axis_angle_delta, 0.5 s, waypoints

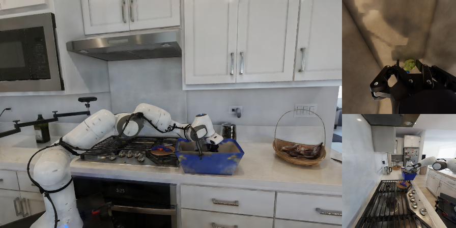R 842 -149 22, 30 -14 -94, 74 65 14, 56. Camera 51 -812 519, 54 82 -17, 83 -55 -3

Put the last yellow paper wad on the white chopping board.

position: 0.8 0.1 0.1; rotation: 0.44 -0.77 0.46 1.6; gripper: 0.0
